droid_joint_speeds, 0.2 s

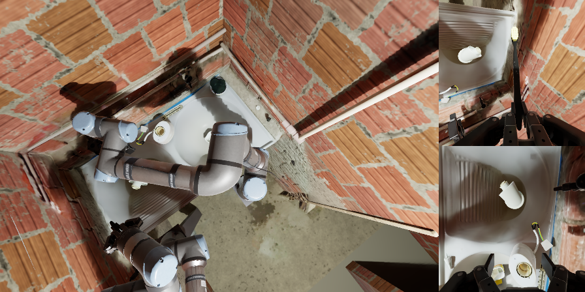R joints -45 -113 -73 -85 92 312, 550 101 293, -4 2 -100, 100 4 -4, 81. L joints -113 -41 -117 -86 134 168, 219 235 505, 55 52 -65, -17 84 52, 14. Camera 134 -164 1201, 15 -10 -98, -59 -81 -1

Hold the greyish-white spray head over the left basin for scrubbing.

[-0.31, 0.47, -0.14, -0.20, 0.08, -0.02, 0.08, 0.00, 0.00, 0.00, 0.00, 0.00, 0.00, 1.00]
